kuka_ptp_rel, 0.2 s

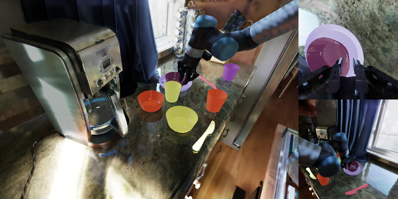R joints -205 -77 116 -142 -87 81, 565 -98 55, 22 -5 -97, -94 26 -23, 25. Camera 251 516 429, 54 -59 -60, -74 -67 -1

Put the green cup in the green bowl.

PTP_REL {A1 0.07, A2 -0.53, A3 -0.24, A4 0.86, A5 -0.25, A6 0.03}
GRIP(26.4)
